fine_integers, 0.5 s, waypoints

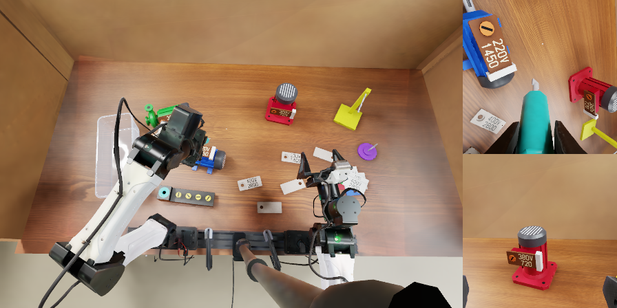R 242 -223 224, 99 15 3, 16 -99 -7, 95. L 257 133 259, 50 -17 -85, 78 -33 53, 22. Camera -37 23 930, 36 2 -93, 4 -100 -1
24210,-22263,22417,-20818,-888,-21320,9460,25677,13277,25878,22045,14794,4637,2168

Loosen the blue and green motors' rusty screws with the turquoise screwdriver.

24211,-22284,22445,-20814,-872,-21335,9460,16187,27406,16552,27382,15285,351,0
